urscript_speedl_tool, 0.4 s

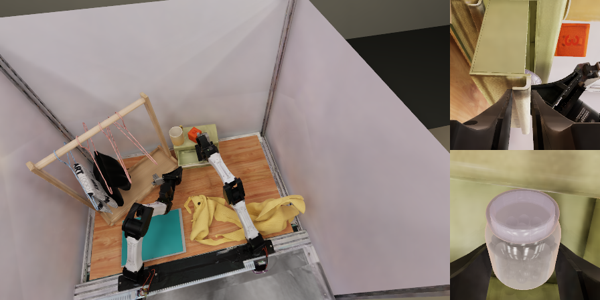R -118 1219 767, -16 80 58, 96 -1 28, 56. L -273 1207 670, 2 6 100, 1 -100 6, 16. Camera 1334, 0 83 56, 100 0 0

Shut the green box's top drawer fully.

speedl(in_tool([-0.006, -0.004, 0.007, 0.01, -0.02, 0.01]), a=5) # right
rq_move(41) # right
speedl(in_tool([0.000, 0.000, 0.000, 0.00, 0.00, 0.00]), a=5) # left
rq_move(255) # left
